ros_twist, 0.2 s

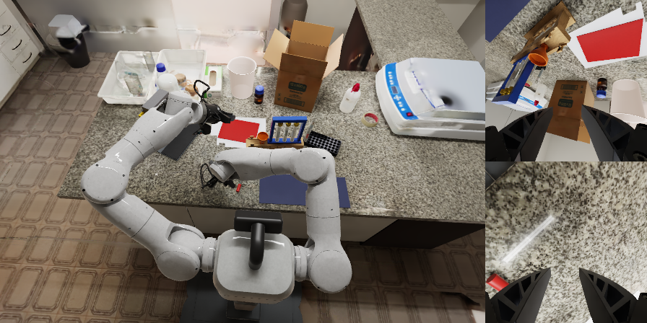R 390 155 67, 31 17 -94, 58 74 33, 34. L 537 126 312, 53 -57 -62, 55 79 -25, 45. Camera -166 30 1079, 54 3 -84, 8 -100 1

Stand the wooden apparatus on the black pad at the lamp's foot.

right_twist: {linear: {x: -0.045, y: -0.091, z: -0.023}, angular: {x: -0.54, y: -0.18, z: 0.45}}
right_gripper: {position: 0.034}
left_twist: {linear: {x: 0.013, y: -0.149, z: 0.002}, angular: {x: -0.08, y: -0.25, z: -0.69}}
left_gripper: {position: 0.045}
